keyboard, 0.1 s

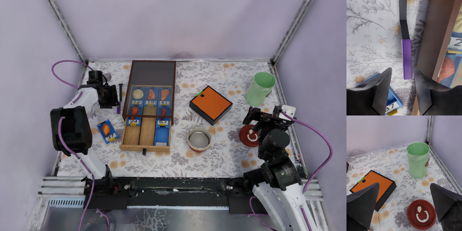R 321 675 395, 23 3 97, 97 10 -24, 87. L -317 888 567, 10 88 47, 98 -17 9, 40. Camera 966, -2 87 49, 100 2 0

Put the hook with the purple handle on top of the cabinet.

L> f1 x1
